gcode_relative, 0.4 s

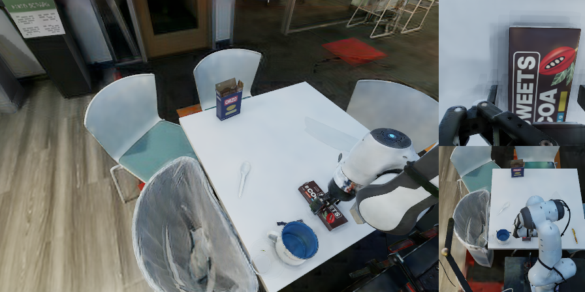R 408 105 12, 0 0 -100, 3 100 0, 88. Camera 286 562 672, 59 -29 -76, -43 -90 2

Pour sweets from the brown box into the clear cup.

G91 G1 X0.8 Y0.1 Z-1.4 A0.0 B0.0 C0.0 S48.0
